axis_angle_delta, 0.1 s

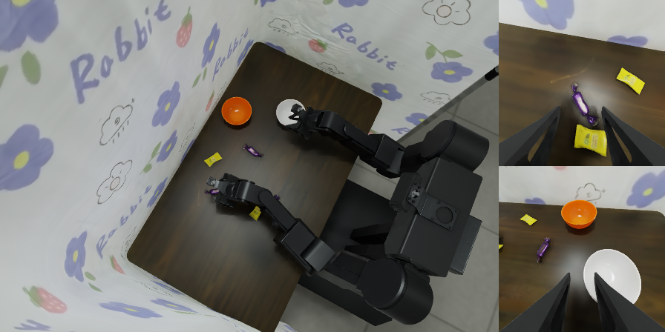R 437 -197 111, 74 8 -66, 11 -99 -1, 36. L 552 142 58, 61 11 -78, 19 -98 1, 63. Camera 353 290 1291, 11 -22 -97, -88 -48 1

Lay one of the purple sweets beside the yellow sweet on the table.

right position: 0.0 0.0 0.0; rotation: -0.21 0.03 -0.98 0.1; gripper: 3.7
left position: -0.1 0.0 -0.2; rotation: -0.06 0.44 -0.89 0.3; gripper: 6.4
